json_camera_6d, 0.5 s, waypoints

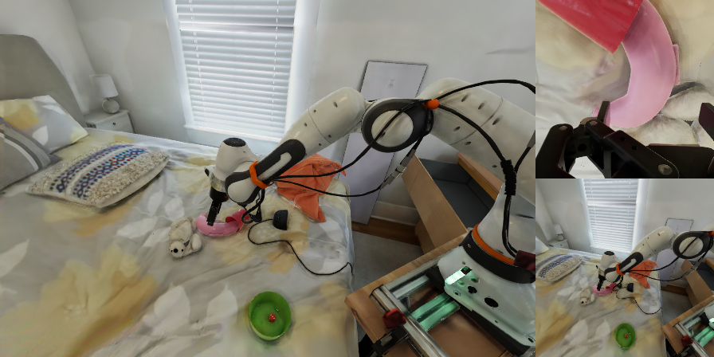R -213 151 841, -33 77 55, -7 56 -83, 89. Camera 667, 3 -83 -56
{"arm": {"position": [-0.213, 0.151, 0.841], "rotation": [0.941, 0.313, 0.126, -0.075, 0.557, -0.827], "gripper": 0.089}}

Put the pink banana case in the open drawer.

{"arm": {"position": [-0.201, 0.194, 0.862], "rotation": [0.928, 0.230, 0.293, 0.118, 0.564, -0.817], "gripper": 0.083}}
